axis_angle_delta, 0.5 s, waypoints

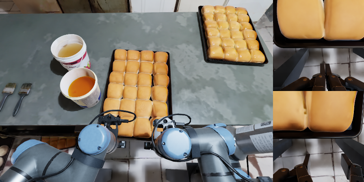R 138 -91 73, 8 0 -100, -6 -100 0, 53. L 150 114 72, 8 0 -100, -7 -100 0, 3. Camera 63 -1 753, 47 2 -88, 1 -100 -2

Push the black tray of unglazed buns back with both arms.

right position: 1.4 -0.6 -2.6; rotation: -0.29 -0.29 -0.91 0.9; gripper: 0.0
left position: 1.5 -0.6 -2.6; rotation: -0.04 -0.04 -1.00 0.3; gripper: 0.0
